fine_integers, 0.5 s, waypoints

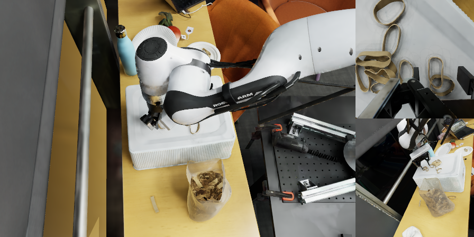R 722 -46 201, -2 1 -100, 64 77 0, 57. Camera 656 355 1009, 2 -45 -89, -100 -4 0
72238,-4566,20105,-10598,-29372,-61,5714

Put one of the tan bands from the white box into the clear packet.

72768,-4649,19765,-10867,-29462,38,5720
